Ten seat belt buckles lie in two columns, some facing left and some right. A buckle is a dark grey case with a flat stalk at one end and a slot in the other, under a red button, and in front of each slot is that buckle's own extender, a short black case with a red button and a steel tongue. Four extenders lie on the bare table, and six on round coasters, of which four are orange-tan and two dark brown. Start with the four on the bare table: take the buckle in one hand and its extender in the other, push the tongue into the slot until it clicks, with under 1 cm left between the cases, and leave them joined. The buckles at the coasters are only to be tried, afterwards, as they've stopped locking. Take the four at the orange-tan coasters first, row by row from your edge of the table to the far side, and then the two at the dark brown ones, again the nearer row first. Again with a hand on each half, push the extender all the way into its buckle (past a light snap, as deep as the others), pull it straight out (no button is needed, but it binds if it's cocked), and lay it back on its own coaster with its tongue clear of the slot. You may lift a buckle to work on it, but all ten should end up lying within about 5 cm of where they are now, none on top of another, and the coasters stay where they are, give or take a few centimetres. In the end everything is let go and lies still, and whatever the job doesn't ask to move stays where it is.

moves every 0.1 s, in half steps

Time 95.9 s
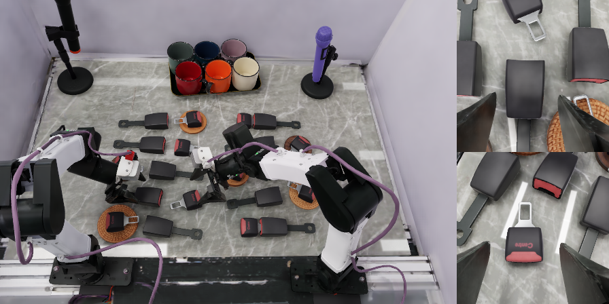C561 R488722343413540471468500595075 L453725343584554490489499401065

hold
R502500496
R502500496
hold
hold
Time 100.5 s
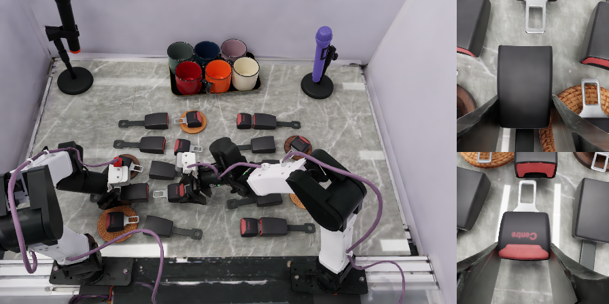C561 R478729344410542490489501599051 L445732343583555510512500401049

R498504507498506501490 L505488506501496494490
R496498508500506503490 L505490506
R495494509502506503490 L502494503
R495488509502506503490
R493486511504506505490
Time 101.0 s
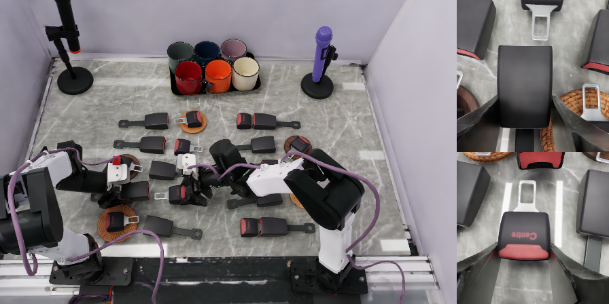C561 R478731344410543490490502599051 L445731343584553512514500401049

R493486511504506505490
R493486511504504505490
R492486509504504505490
R495488506
R495490504
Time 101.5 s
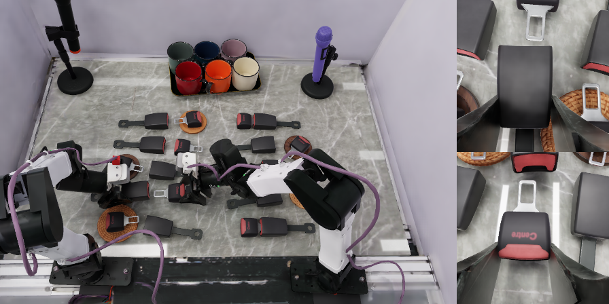C561 R477730345409542492492501600051 L445731343584553512514500401049

R497492502
R497494500
R499494498
R499494498
R500496500
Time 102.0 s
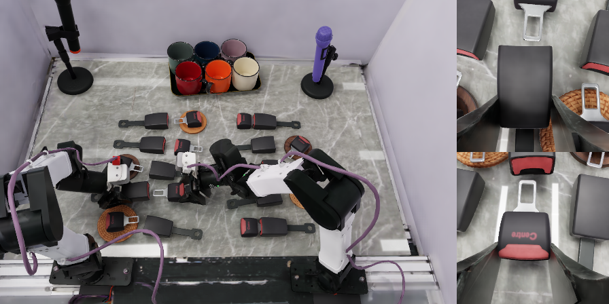C561 R477730345409541493492501600051 L446731343584553511513500401049

R500496500
R500496500
R500496500
R500496500
R500496500
R500496500
R500496500
R500496500
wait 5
L510502497500506500490
L519504493500510500490
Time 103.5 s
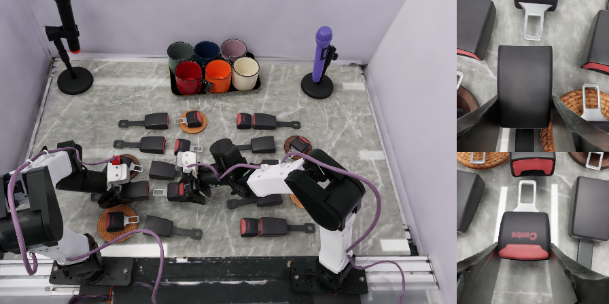C561 R477729345409541493492500600051 L446731343584553511513500401049

L519504493500510500490
L524504492501514502490
L525504490501514502490
L525504490501514502490
L523502490501512502490
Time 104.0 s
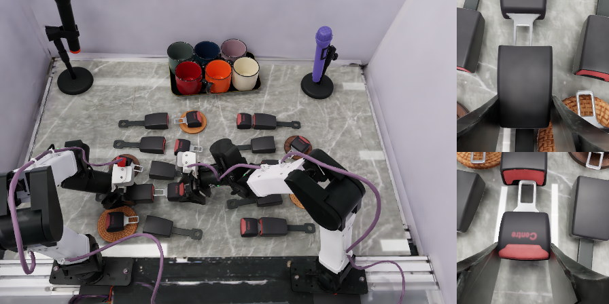C561 R477729345409541493492500600051 L449731342585553505506499400049

L521502491501512502490
L523502490501512502490
L520502490501512502490
R498498504 L515502491500508500490
R499498506 L509502493
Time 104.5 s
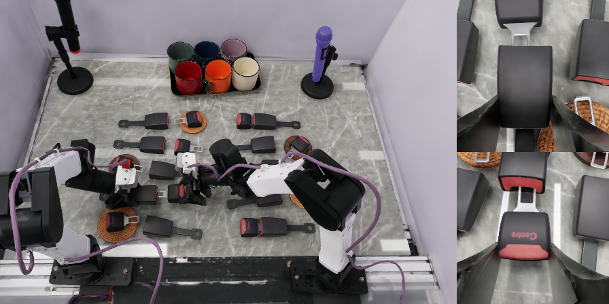C561 R477729344409541491491502600051 L451731341585553502502501400049

R499498506 L508502494
R499498506 L508502494
R499498506 L508502494
R499498506 L507502492
R499498506 L505502494
R499498506 L502502493
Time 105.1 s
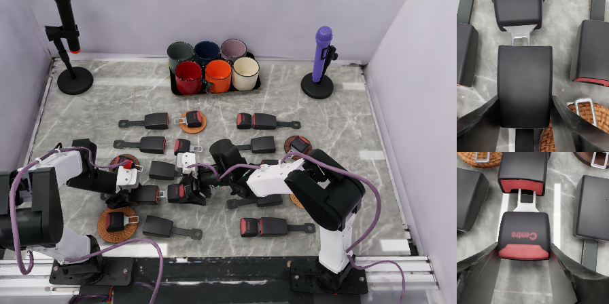C561 R477729344409541491491502600051 L452731341585553501500502400049

R498498504 L502502493
R498498504 L502502493
L502502493
R498498504 L501502494
L499502493
L501502494
L501502494
L501502494
L501502494
L501502494
L508502501497494500490
L517500509499490498490
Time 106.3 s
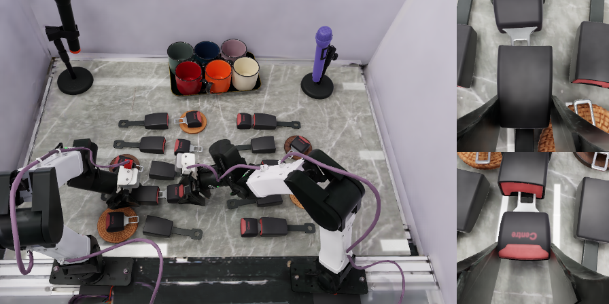C561 R477729344409541491491501600051 L453731341585553501501500400049

R498498501 L524500514499488498490
L524494522503486498490
R502496503 L515494519503488498490
R508494504 L504494515505492496490
R506476501 L501474512505496496490
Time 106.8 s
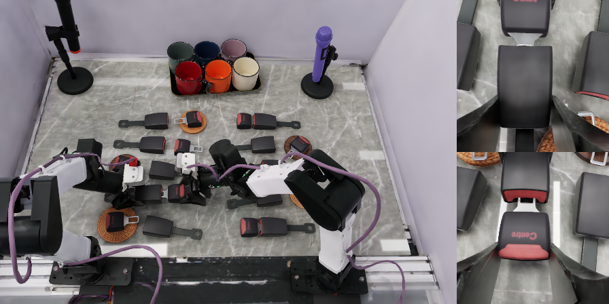C561 R477730344410542492492502600051 L455732342584554505508497400049

R506458501 L501456512508498497490
R510442497497498502490 L506438508505500496490
R514428495494500502490 L512426509499500496490
R526428488483500501490 L525424503491502495490
R534434476473500498490 L538428496482504493490
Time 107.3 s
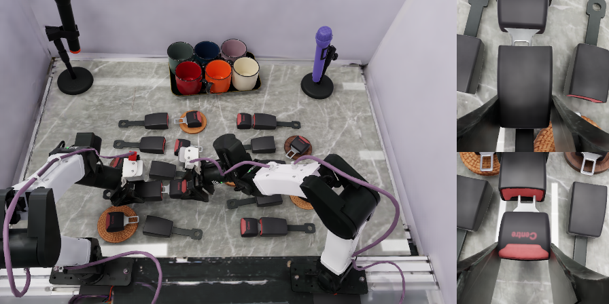C561 R480721344409542493494502600051 L456724341584554503507494400049

R543438467462502497490 L547430486474504492490
R548436460459502496490 L551428481470504490490
R549436459456502496490 L553428480467502490490
R551434458455502497490 L554428478465502491490
R550436456453502498490 L554430476465502491490
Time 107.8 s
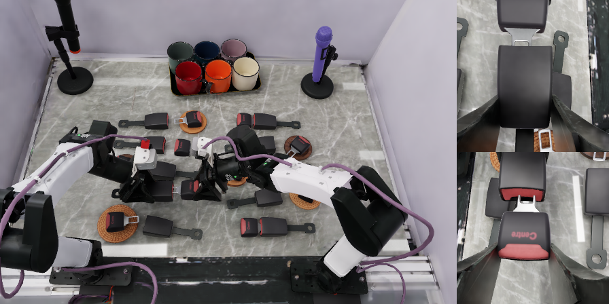C561 R489711339410543489498522598051 L465714337585552489502476403049

R550438456453502498490 L553430477463502491490
R550438456453502498490 L554432478463502491490
R549438459452502497490 L556434477461502489490
R551438458452502497490 L556434477463502491490
R551438458452502497490 L556434477463502491490
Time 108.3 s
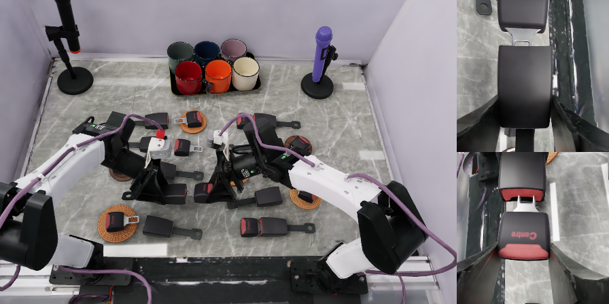C561 R498702334411541483502543590051 L474705331585546476499455411049

R551436458455504497490 L556434477461504489490
R551436458453504498490 L557434479461504489490
R551438458452504497490 L557436476461504489490
R550438456450502498490 L557436476463504491490
R550440456452502500490 L557438476463504491490
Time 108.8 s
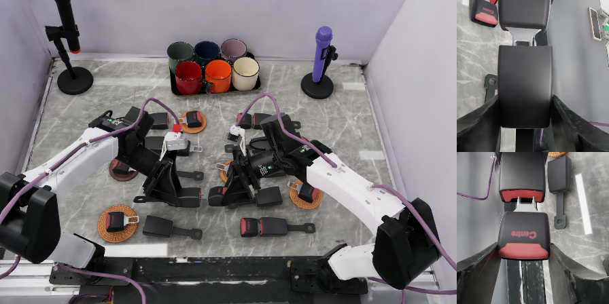C561 R507693328411539478508562578051 L483697326585537463495435424049

R553440457453502498490 L558438478464504490490
R553444457453504498490 L561438481466504488490
R551444455453502498490 L559438482467504487490
R542456460459500499490 L550444489475502487490
R533464464464498500490 L540450497482502486490
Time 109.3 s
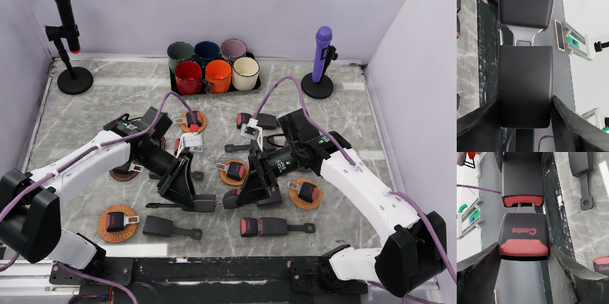C561 R515685324411538475514575565051 L492690321585527455493420440049

R520476470471498502490 L528462504490500487490
R511482471477496503490 L519468505497500487490
R508488474481494505490 L513474507500500487490
R505488474481494505490 L511476507505502486490
R505488474481494505490 L511476507506502485490
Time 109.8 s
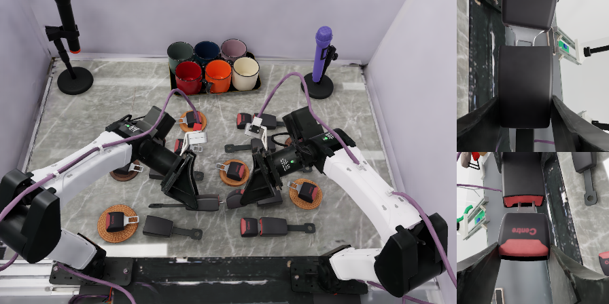C561 R517684324411537475515577562051 L493689320585526454495416445049

R503488475481494505490 L509476505508502484490
R503490475482494503490 L511478507508502484490
R502492476482494503490 L509482508509502485490
R503496480484496502490 L506486508511502489490
R501502484486498498490 L503492508509500493490
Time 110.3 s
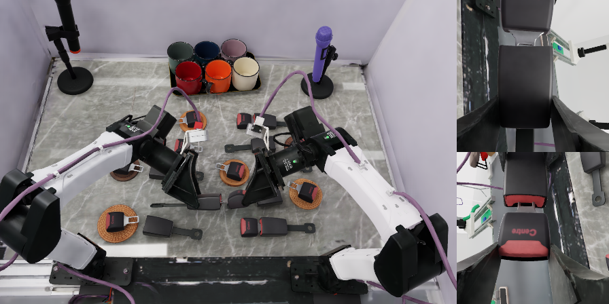C561 R518682323410533473511579560051 L494686320585521452491416447049

R501504489489498499490 L502494509511500494490
R501504492492500496490 L502498509510500497490
R501504494493500498490 L502498509509500498490
R500504497 L502500509507498499490
R499504498 L502500506
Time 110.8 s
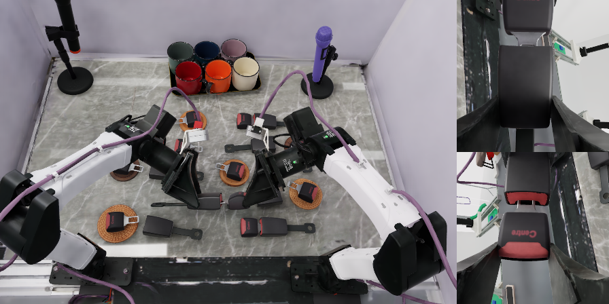C561 R518681321410532471511582557051 L495686320586520453489418445049

R500506500 L502498506
R500506500 L501500504
R500506500 L501500504
R498506501
R498506501
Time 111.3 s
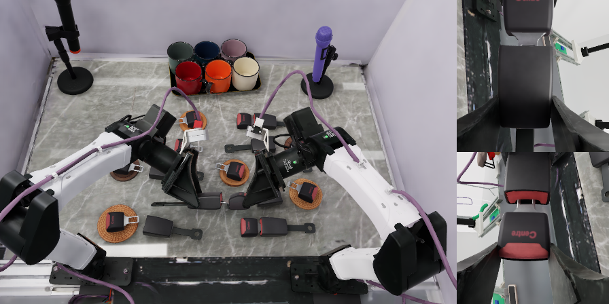C561 R518681321410532470511583555051 L495686320586520453488418443049

R498506501
R500506503
R500506503
R500504503
R500504503
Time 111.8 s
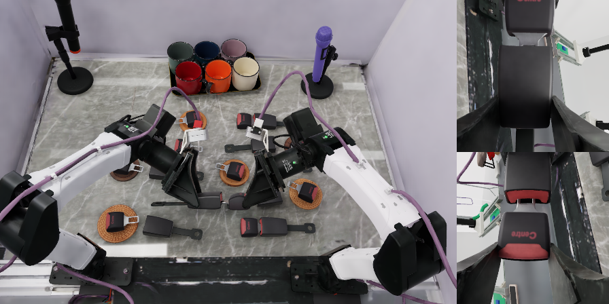C561 R518682321410533470512583555051 L495686320586522454490418443049

hold
hold
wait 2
R500500503502504503490 L507494502500504497490
R500498503503506508490 L511490504502506496490
R498496504506506508490 L514490505504506495490
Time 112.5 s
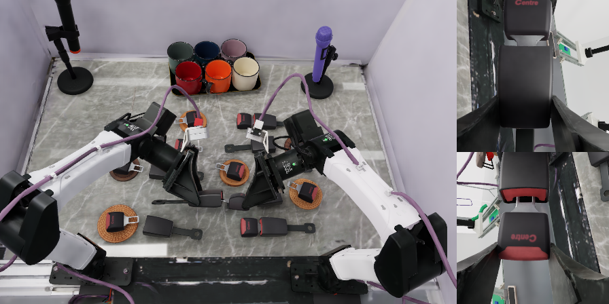C561 R518683321410532471512582555051 L495685322586522454490420441049

R495490506506504508490 L513492500502506493490
R491486515510502510490 L512492493503510488490
R485484519514498512490 L519486493509512483490
R480482523521496514490 L525478493513516477490
R476480528525496516490 L529472492516518472490
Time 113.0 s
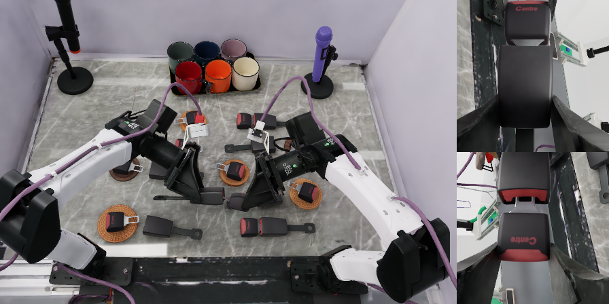C561 R517683321409532473512582556051 L496684323586522455489421440049

R472478529527494519490 L534466492518520468490
R470476533530494520490 L535462490520522464490
R470476533532492521490 L537462489520522464490
R469474534532492521490 L537462489520522464490
R469474534532492521490 L536462487520522464490
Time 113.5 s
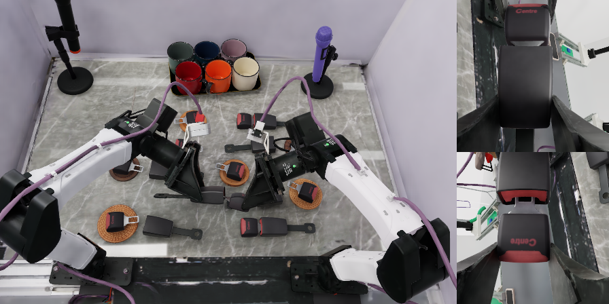C561 R517683321409532473512582556051 L496684323587522455489421439049

R469474534532492521490 L536462487520524464490
R475476530526494518490 L526472485514520472490
R481478525521496517490 L521480484508516478490
R486478524517498515490 L515488483505514484490
R486478524517498515490 L514490482503514485490
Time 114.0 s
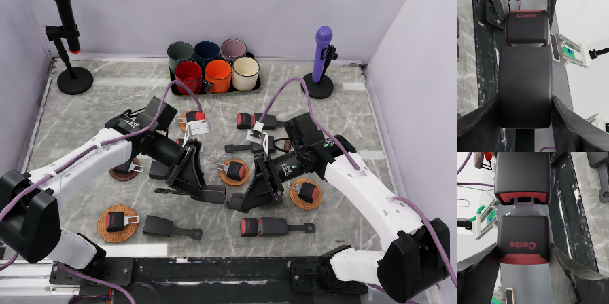C561 R517683320410532472512582556051 L497683324587522456488422438049

R489480521514500512490 L510494480501514489490
R492482519510500510490 L507500479497512492490
R497484515507502509490 L503504480495510496490
R500484513503502508490 L500508480492508499490
R501486512502504506490 L497512480490506503490
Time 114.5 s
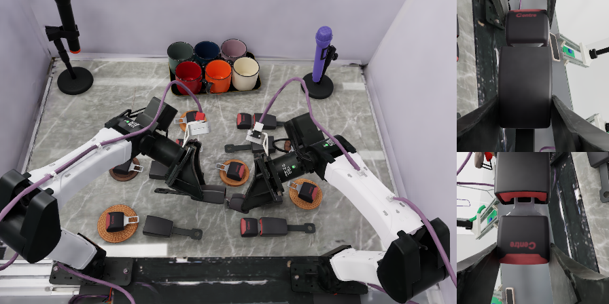C561 R517684320410532472512582556051 L497683324587522456488422438049

R501486512502504506490 L498512481491506502490
R501486512502504506490 L498512481491506502490
R501486512502502506490 L498512481491506502490
R501486512502502506490 L498512481491506502490
R501486512502502506490 L497512480491506502490
R500486510502502506490 L498512481491506502490
R500486510502502506490 L498512481491506502490
R499486508504502505490 L497512482491506502490
R497486510505500506490 L497510482490504503490
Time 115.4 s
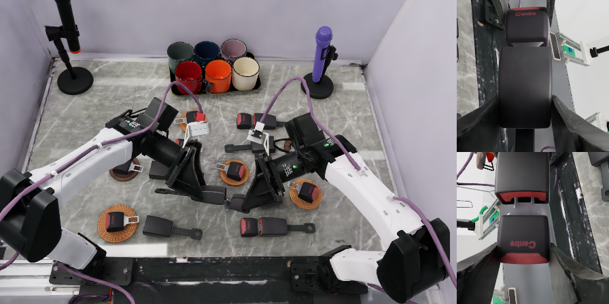C561 R518683320409532472512583555051 L497684324586521455486423438049

R496488508506500505490 L496510485490504503490
R496488508506500505490 L497508487490502503490
R496490511508500504490 L496508488491502505490
R496490511508500504490 L497508490492502503490
R496490511509500505490 L497508490492502503490
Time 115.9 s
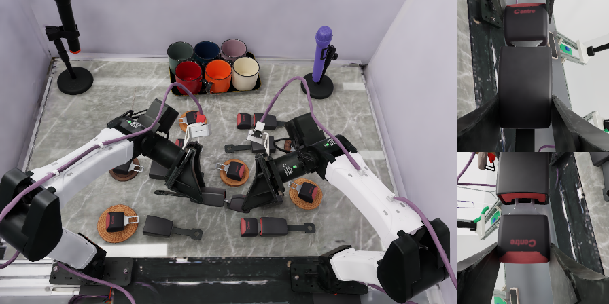C561 R518683320409531472512583554051 L496684323586521453486421440049

R496490511508500504490 L498506491494500502490
R496490508508500504490 L498504494
R496490508508500504490
R496490508508500504490
R496492508508500504490
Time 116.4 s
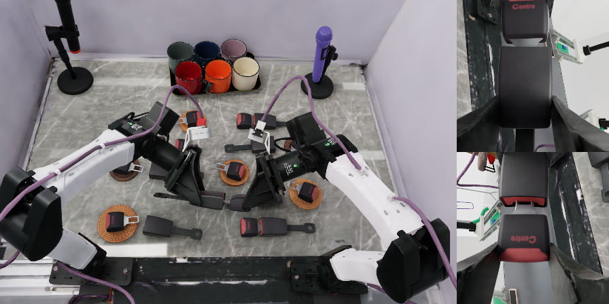C561 R518683321409531473512583554051 L496685321585520452486420442049

R496492505508498504490 L501498504
R495494504505498504490 L501496504
R495494504505498504490 L501496504
R494494502505498504490 L501496504
R496494501505498504490 L501496504
R496494501505498504490 L501496504
R496496501505498504490 L501496504
R496496501505498504490 L501496504
R496496501505498504490 L501496504
R496496501505498504490 L501496504
R496496501505498504490 L501496504
R496496501 L501496504
R496496501 L501496504
R497486490498494507490 L497486492494502495490
R500478477493490513490 L490474480483506491490
R505472464479490512490 L484470469472506494490
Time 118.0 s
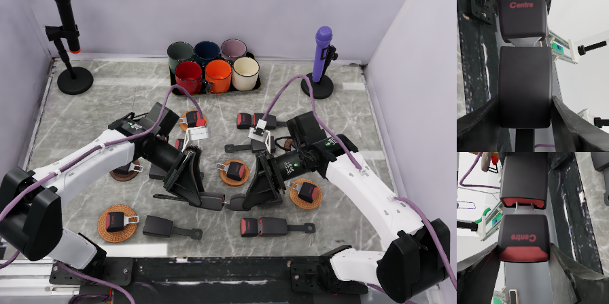C561 R518681320408528471508584554051 L496684320585516450484418446049

R509474455471490508490 L479472466467506500490
R509482460471492502490 L481480472472502504490
R511486459468494497490 L478486474470500510490
R514490459465496494490 L480486480473498514490
R515490458464496493490 L478488482471496515490
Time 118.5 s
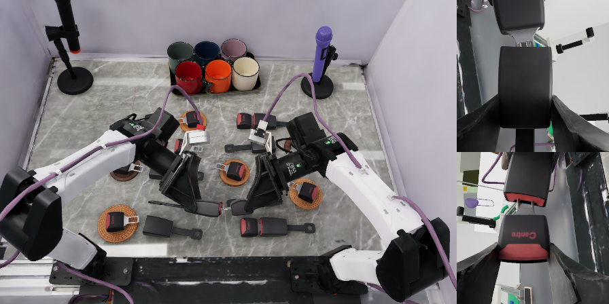C561 R518677316408520466503589545051 L494681314583510445483411458049

R514492459464498490490 L481486485474496512490
R515494461463498488490 L482486486474496512490
R515494458460498488490 L480484487473496514490
R517494457456498486490 L479482486471496515490
R515494461460500488490 L483482491476494511490
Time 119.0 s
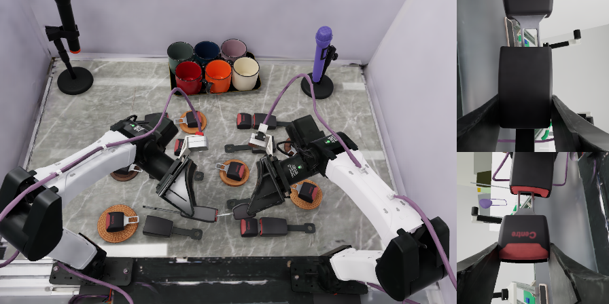C561 R519676314409518463504593536051 L492680311582509443490405469049

R513496467467500487490 L489484499484494505490
R511500471473500488490 L492486503490494503490
R511500471476500488490 L492484506493494501490
R511502471477500490490 L492486506496494498490
R511502471477498490490 L492486506496494498490
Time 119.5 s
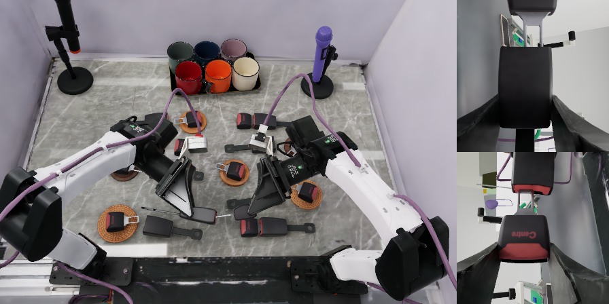C561 R519675313409518463505595532051 L491680310582509443492404473049

R510502474480498490490 L494486505496496498490
R509502475481498492490 L495488504
R507504482485498494490 L496490505
R505504486491500495490 L498492507
R503506490495500496490 L499492506
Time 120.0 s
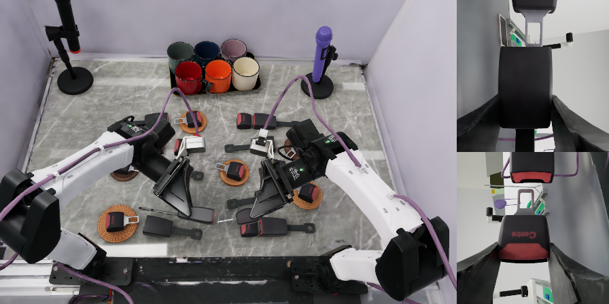C561 R520675310410518461508597525051 L490679310582509444494403475049

R501506494 L501492504
L504492505
L505492506
L505492506
L504494505
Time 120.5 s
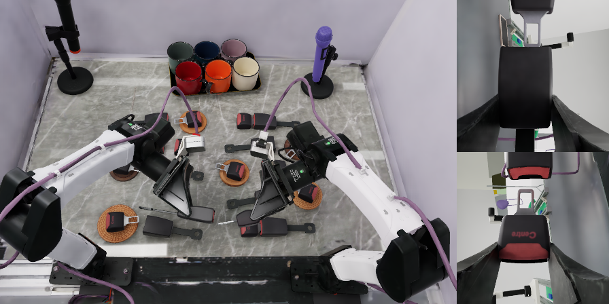C561 R521675310410518461509597523051 L490679311582509444493404474049

L501494502
L501494502
L500494500
L500494500
L502494499
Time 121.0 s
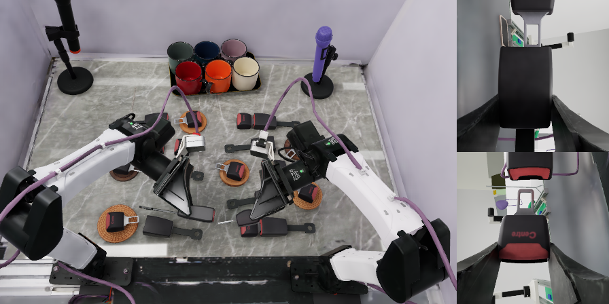C561 R521675310409518462509597523051 L490679311582509444493404474049

L502494499
L502494499
L502494499
L502494499
L500494497
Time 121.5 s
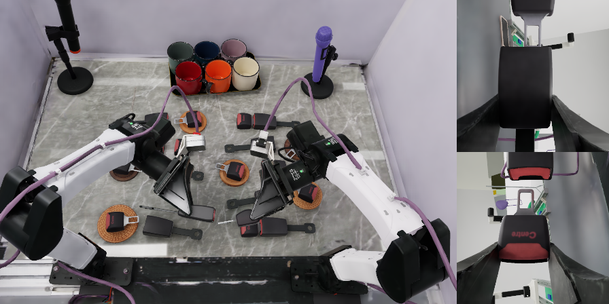C561 R521675310409518462509597523051 L491679311582509444493404474049

L500494497
L499494496
L499494496
L499494496
R503492510500502500490 L494484502499496496490
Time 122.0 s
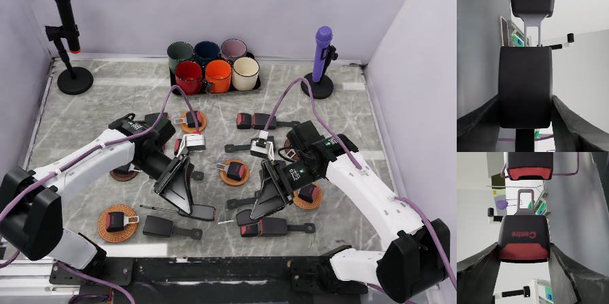C561 R521675310409518462509597523051 L491679311583509444493404474049

R505482519503504500490 L490472510501492494490
R503454540510506500490 L486448528507486492490
R502428559517510502490 L484428545511480491490
R500410581525510503490 L486410567517478489490
R500408588528510504490 L486402577520476490490
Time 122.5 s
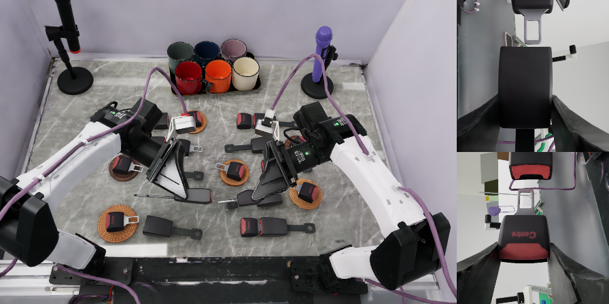C561 R520665319407519468508594532051 L488668319589509454492407465049

R497416601526510505490 L488410585521476491490
R495428605524510504490 L490426591518476494490
R496450589518506504490 L495452582512482499490
R495468569515504503490 L500472568507486502490
R497480548510502503490 L500484553505490504490
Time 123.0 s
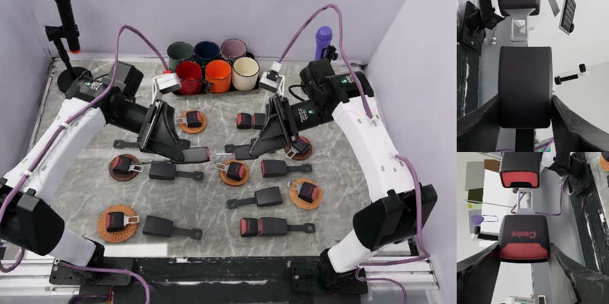C561 R519653337405519475507589544051 L487655333594509467492412453049

R497486535508502504490 L500492543504492505490
R499484531508502504490 L501494540505492504490
R500488526507502502490 L501500534505494504490
R498490524507502502490 L500504530504494505490
R498492524505500504490 L502504532506494505490
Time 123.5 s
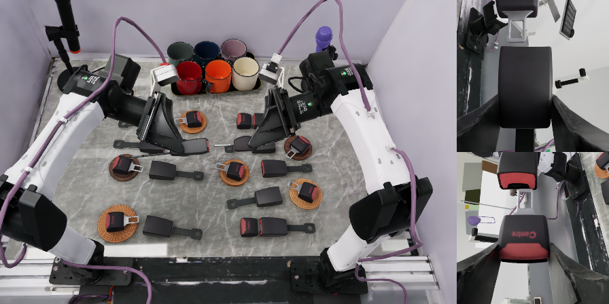C561 R518652341405519476506588547051 L487653336595509470493412452049

R497492525505500504490 L503502536506494505490
R495492529508500504490 L504504538506494505490
R495492526505502504490 L504504538508494507490
R497490520506502505490 L502508532506494505490
R499490516505502504490 L501508527508494507490
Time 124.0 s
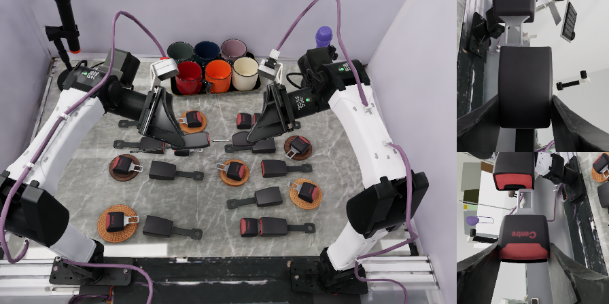C561 R517652344405519476506588548051 L487652339595509471493413451049

R500490513505500504490 L500510523505494506490
R501490512 L502510522505496506490
R501490512 L500510520505496506490
R500492510 L502512519505496506490
R501494507 L501512517505496506490
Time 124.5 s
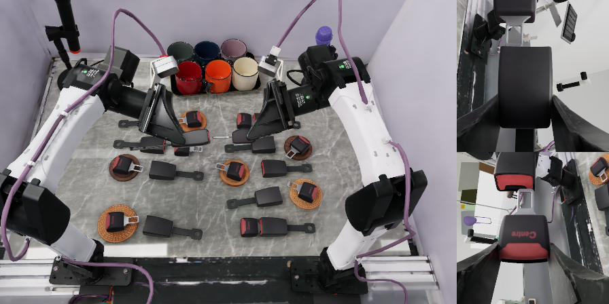C561 R517651345405519477505587549051 L487652340595509471494413451049

R500496503 L501512512505496506490
R501496502 L500512510505496506490
L502512509505498506490
L501512507503496508490
L499512506503498508490
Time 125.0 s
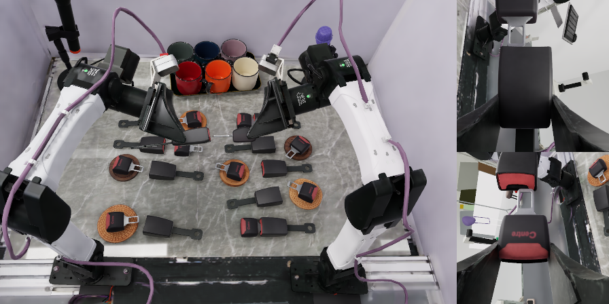C561 R518651346405519477505586550051 L487652341596509472493413450049

L500512503503498508490
L498512501503498508490
L498512501502498506490
L500508500
L500506500
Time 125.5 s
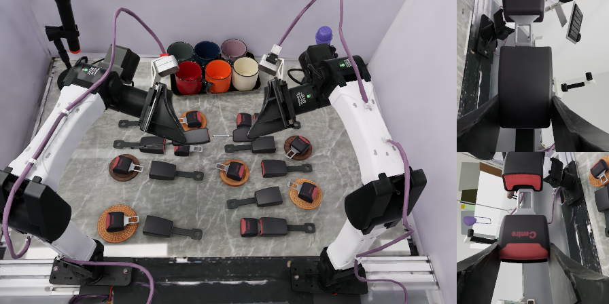C561 R518651346404518477504587550051 L487653342595512473496414449049

hold
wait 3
R498500494 L502502493498502501490
R496500488499498498490 L503502488
R491504495 L506504495
R488508501500496500490 L510506503
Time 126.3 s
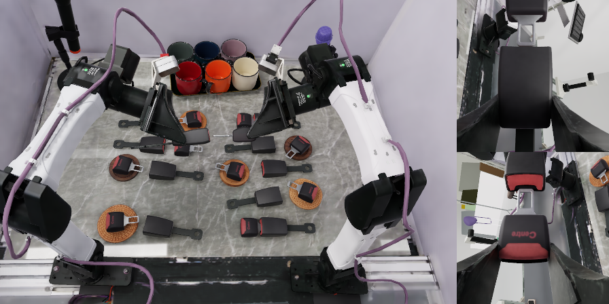C561 R517651346404518477505587550051 L487654342596513473497414448049

R485510509 L510508510500500503490
R483512513503496500490 L511510514
R481512515 L511510514500500503490
R482508516506496501490 L514510515501500504490
R482506516507498502490 L515510516
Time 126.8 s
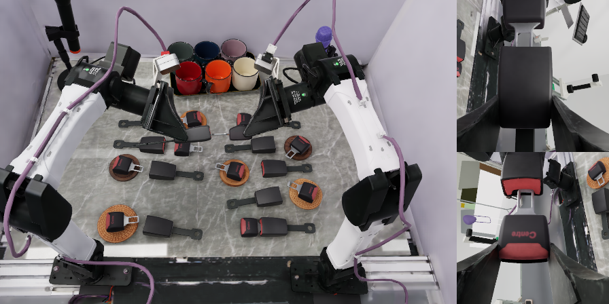C561 R516653348405518476504586550051 L488655344596514475498415447049

R482504516510498503490 L515508516504500505490
R485502509507498502490 L514504512
R486504505 L515502509
R488504504503498500490 L515498506
R491504505 L514496505
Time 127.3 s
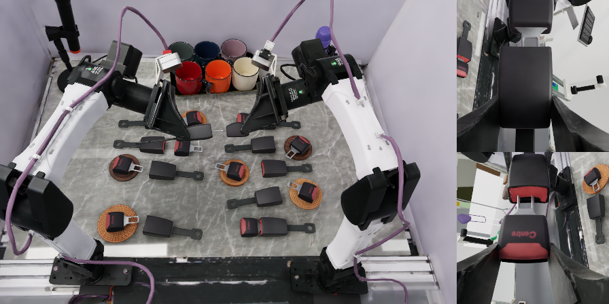C561 R514652350405518476502584554051 L488656346596516476500416446049

R491506502 L512496503
R491506502 L511496501
R493504501 L510494500
R493504501 L510494500
R494504499 L507494499
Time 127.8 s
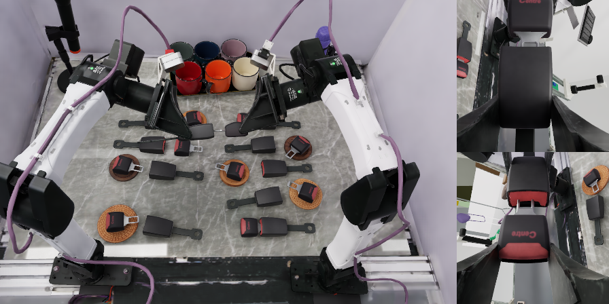C561 R514652350405518476502584554051 L489656346595516475500416446049

R496504501 L506496501
R498504501
R498504501
R497504500
R500504500
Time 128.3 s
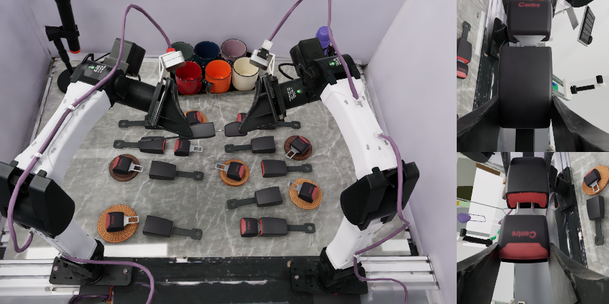C561 R513653350405518476502584554051 L490655347595516475500416446049

R500504500
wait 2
R495504504503498500490 L503500500504502499490
R492504506504498502490 L507500502506502498490
R488504504505496504490 L510498503508504497490
R488500501508496504490 L510498503508504497490
R484500495506494505490 L513496500509506495490
